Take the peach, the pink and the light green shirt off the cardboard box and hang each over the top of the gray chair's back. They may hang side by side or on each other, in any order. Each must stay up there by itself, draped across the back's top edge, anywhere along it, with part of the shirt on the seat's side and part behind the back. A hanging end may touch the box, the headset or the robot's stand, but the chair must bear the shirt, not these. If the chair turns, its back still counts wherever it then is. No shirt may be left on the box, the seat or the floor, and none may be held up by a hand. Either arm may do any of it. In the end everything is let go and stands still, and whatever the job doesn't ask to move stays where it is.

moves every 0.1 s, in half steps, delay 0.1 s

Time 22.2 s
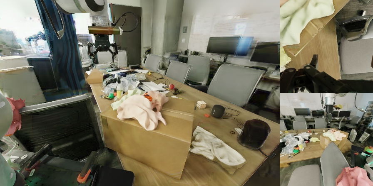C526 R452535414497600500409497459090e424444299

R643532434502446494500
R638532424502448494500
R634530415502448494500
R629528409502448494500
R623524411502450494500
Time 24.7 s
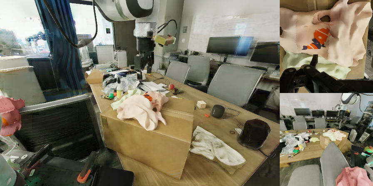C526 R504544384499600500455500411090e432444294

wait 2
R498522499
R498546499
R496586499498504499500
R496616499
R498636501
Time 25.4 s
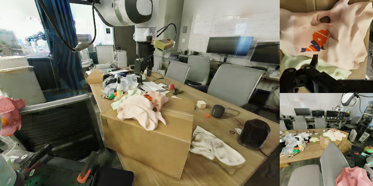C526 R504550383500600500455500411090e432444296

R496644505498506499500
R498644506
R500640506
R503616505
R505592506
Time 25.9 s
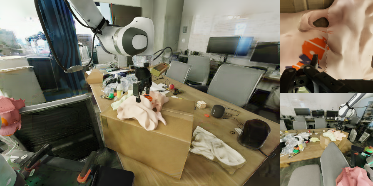C526 R503575383502600499452500412090e434447307

R507566506
R506550508
R505532506503502503460
R505518506503502503460
R503510505503502503460
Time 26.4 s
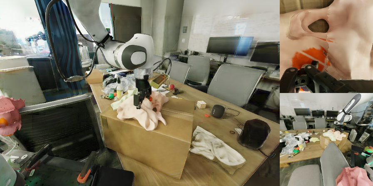C526 R503586383502600498452499412082e435451315

R503506505501500502460
R503506505501500502460
R501506502501500502460
R500508500501500502460
R500508500499500502460
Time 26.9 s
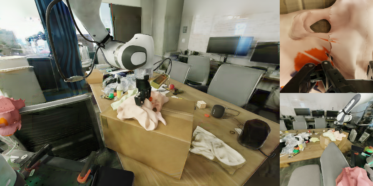C526 R504586383502600499452500412047e435451316

R500508500499500502460
R500508500
R500508500
R500508500
R500508500
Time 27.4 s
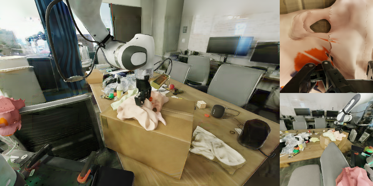C526 R504586383501600500452500412047e435451315

R500508500
R500508500
R500508500
R500508500
R500508500
R500508500
R500508500
R500508500
R500482500
R500458500
R500408500
R500358500
R499318498
R495298494
R488294492
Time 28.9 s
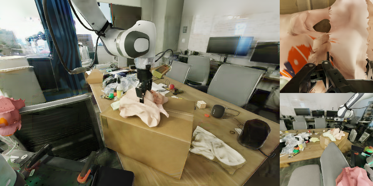C526 R505572385501600499453500412047e434448308

R486302492498502499490
R472312502498496499490
R461322513497492497490
R437342535497482497490
R420360551495476494490
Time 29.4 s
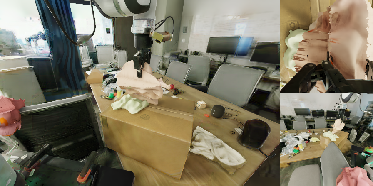C526 R500538387499600501458501409047e431443293

R401388566493468494490
R392412574493462494490
R388436581493456494490
R387452585493454494490
R390462588493454496490
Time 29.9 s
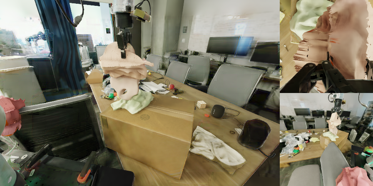C526 R479521402499600502481501402047e427443293

R389468592495454496490
R383474590495452496490
R377476589494452498490
R372482579496452499490
R367486573496454499490
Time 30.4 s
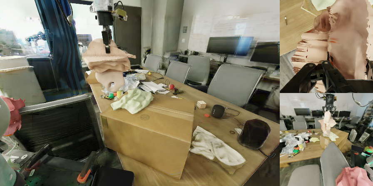C526 R454518418500600501513501401047e424444301

R364496555496456499490
R360502542496456499490
R360514523496458499490
R361520511496460499490
R373534493499464498490
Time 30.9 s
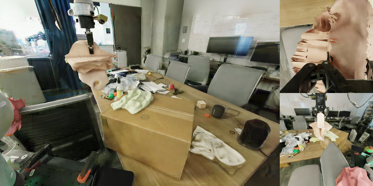C526 R426522427500600499542499409047e420446307

R383548480501466498490
R416560460502474499490
R445568446502482499490
R475560438503488497490
R490548434505492497490
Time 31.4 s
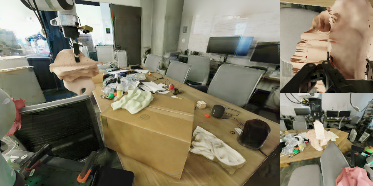C526 R405534424500600497559497419047e416446308

R496528443505496497490
R500514452507496498490
R502498465507498498490
R503490476507498496490
R503484484506500495490
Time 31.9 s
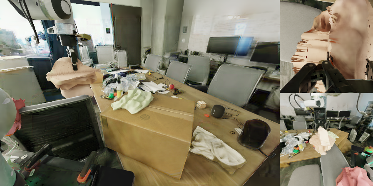C526 R404542417500600497561498421047e417445303

R503484489506500495490
R503484490506500495490
R505484491506500495490
R505486491
R504488493
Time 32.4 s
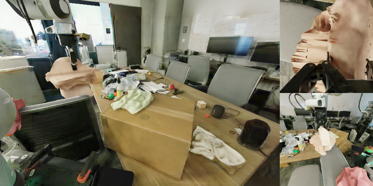C526 R404541416500600498562498422047e417444301

R506494495
R504500499
R504504501
R501504504
R499504504
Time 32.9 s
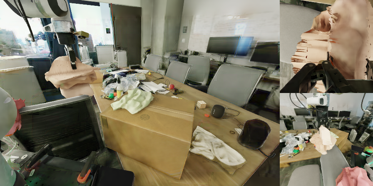C526 R404540414501600500561499421047e417443299

R498502506
R499502504
R501502504
R501502504
R501502504
R501502504
R499502504
R499500504
R499500504
R499498504
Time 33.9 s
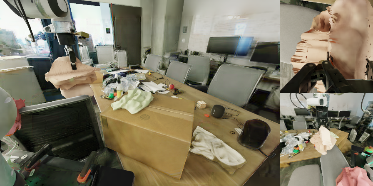C526 R404540414501600499561499421047e417443299

R499498504
R499496504
R499498504
hold
hold
hold
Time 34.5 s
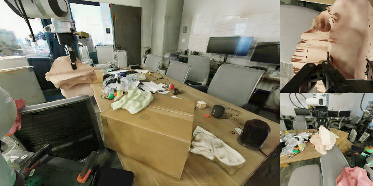C526 R404540415501600500561499421047e417443299

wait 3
R512498481
R525498466
R545498440
R563498415
R573496395499498502490
R576494385
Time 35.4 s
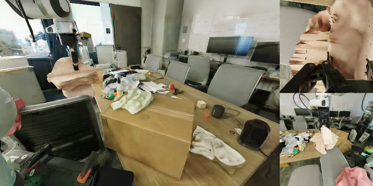C526 R409541411502600499560497420047e418443296

R574494380503496505490
R572496379503496505490
R569500381503496505490
R567502382503496503490
R550526402503496503490
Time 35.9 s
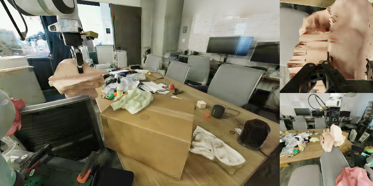C526 R423540395501600498560498420047e423442281

R533550424503496503490
R512570453503496503490
R499582477504496501490
R488580498504496501490
R481574515
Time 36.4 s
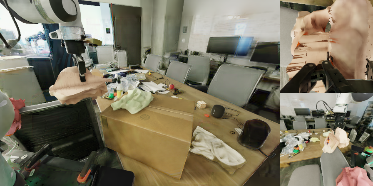C526 R428548386500600498560499420047e424442275

R474568525
R468564530
R467558528
R469552526
R475544522
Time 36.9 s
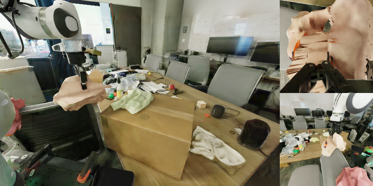C526 R424560391501600499562498421047e423442284

R478536518
R483524514
R485514508
R488506505
R489500503
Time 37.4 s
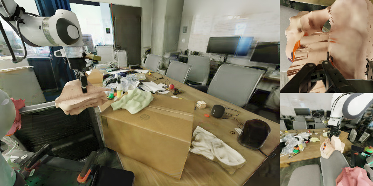C526 R423565393501600498562498422047e422442290

R489500503
R489500503
R489500501
R492500500
R497502497
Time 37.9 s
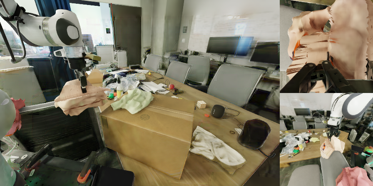C526 R422565394500600499561499421047e422442290

hold
R501502496
R501502496
R501502496
R501502496
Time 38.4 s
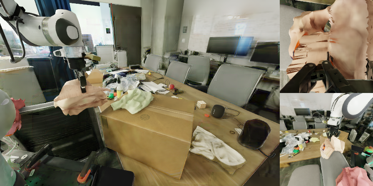C526 R421565394499600499561500421047e422442290

R501502496
R503502497
hold
hold
hold
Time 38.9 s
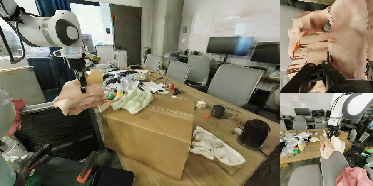C526 R421566394499600499561500421047e422442290

hold
hold
hold
hold
R500498500500498500526
R500498500500498500526
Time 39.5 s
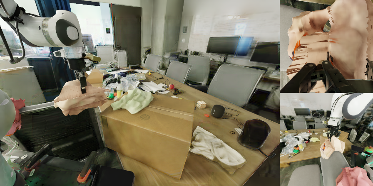C526 R421566393499600499561500421047e422442290

R500498500500498500526
R500498500500498500518
R501498498500498500509
hold
hold
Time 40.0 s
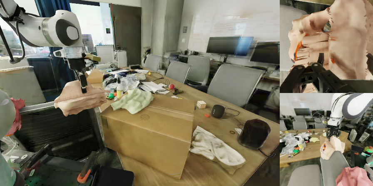C526 R421566394499600499561500421072e422442290

hold
hold
hold
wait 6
R500476500500500500518
R500452500500500500518
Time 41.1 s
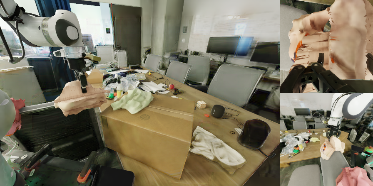C526 R421565394499600500561500421073e422442289

R500406500498500499515
R501366502498500499505
R520346510499510498500
R537340515499518498500
R570382523499538496500
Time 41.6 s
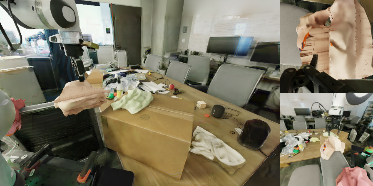C526 R421548394498600500561501421090e423442281

R595426533497552495500
R610474537495560494500
R617506541493564496500
R620522546491566495500
R620526553491566495500
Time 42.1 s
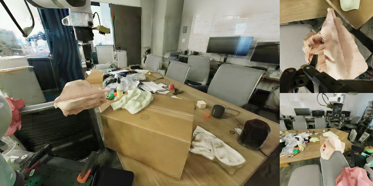C526 R438535396497600503534503406090e424442279

R618526558493566496500
R617526562493568496500
R616526564495568496500
R616526566497568497500
R616528566499568498500
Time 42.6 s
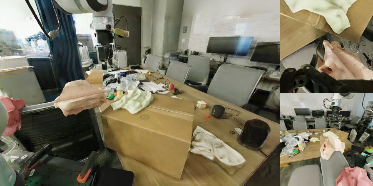C526 R459538401499600500494500400090e425442289

R617528569499568498500
R612528567499566498500
R608526566496562499500
R594526562496554499500
R583524556497548497500
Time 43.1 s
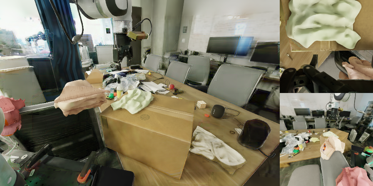C526 R479541407499600501457500410090e428445301

R563522548497538497500
R548518542496530499500
R529514536496520499500
R519510529496514499500
R510510524496510499500
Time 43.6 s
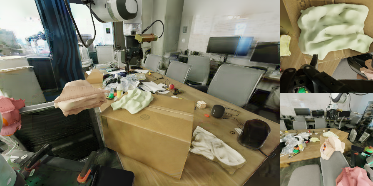C526 R489543412499600501441500419090e430447309

R506508521496508499500
R505508518496506499500
R505510518496506499500
R504510516
R502508513
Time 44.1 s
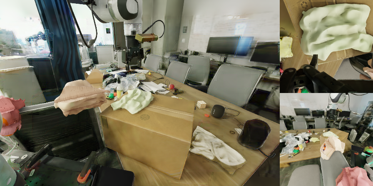C526 R490543413500600501439500421090e431448311

R500504508
hold
hold
R499496498
R499496496
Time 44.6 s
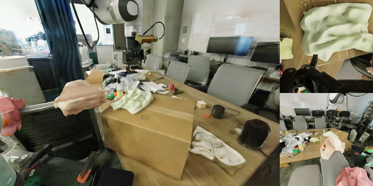C526 R490544415500600499438499422090e431449314

R497498495
R497498495
R495498496
R495498496
R497498497
R497498495
R497498495
R497500495
R497500495
R497502495
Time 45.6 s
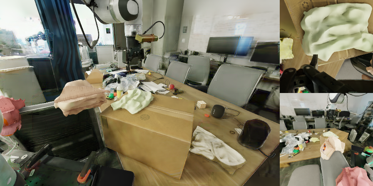C526 R490544415500600499438499422090e431449313

R497502497
R499502498
hold
hold
hold
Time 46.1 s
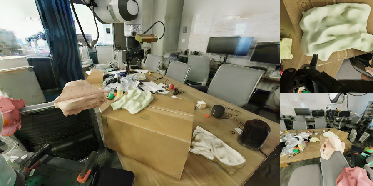C526 R490544414500600499438499422090e431449313

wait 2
R501526502
R499550502
R499588504
R500618506
R503638509
R507648512
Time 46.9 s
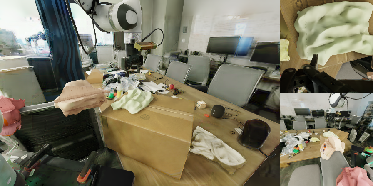C526 R488554413499600499438499422090e431450315

R509648513
R511646512502500499500
R513620512
R516598511
R515572513
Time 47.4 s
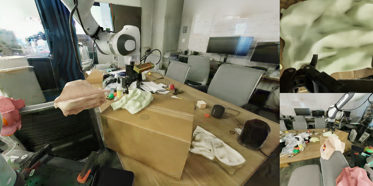C526 R487579413500600499437499422090e432455324

R513556512
R513538512502500501460
R511524512502500501460
R511516512502498501460
R511516512502498501460
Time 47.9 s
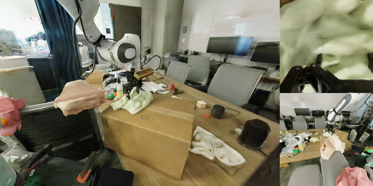C526 R488586413500600499437499422072e433458328

R512516510502498501460
R510516509500498500460
R510516509500498500460
R510516507500498500460
R510516507500498500460
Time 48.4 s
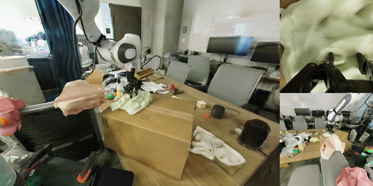C526 R488586413499600500437499422042e434458327

R510516507501498498460
R510516507499498498460
R510516507
R510516507
R510516507
R510516507
R510516507
R510516507
R510516507
R510516507
R510516507
R510516507
R510516507
R510516507
R510490507499502498490
R508466507
R507416504499508498490
R506368502499512498490
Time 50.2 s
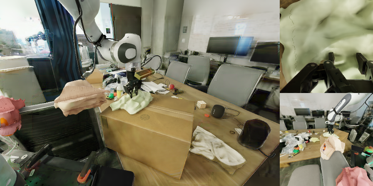C526 R488585414499600501437500422042e433457326

R502328494496514499490
R495306488496516499490
R477308487495524496490
R460318488493530496490
R431340492488538492490
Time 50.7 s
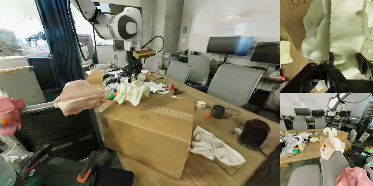C526 R487557416498600502430500428042e431451316

R411358498486544492490
R388384504483552487490
R374402510484558485490
R365422512482562482490
R362432513482564482490
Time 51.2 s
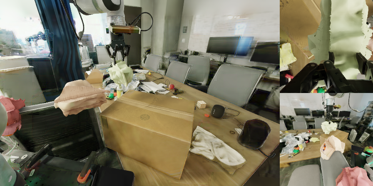C526 R466534418500600496413498450042e426446308

R367440512483564480490
R371444513484564476490
R375450513485566475490
R377458513483566472490
R383468509484564470490
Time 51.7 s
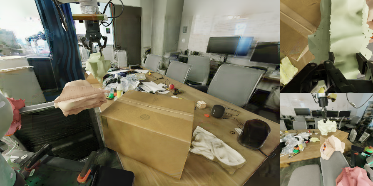C526 R435524420504599486401502486042e420447309

R387476508484564468490
R391484503485564466490
R392488497486564464490
R397496490486562462490
R398500484487560461490
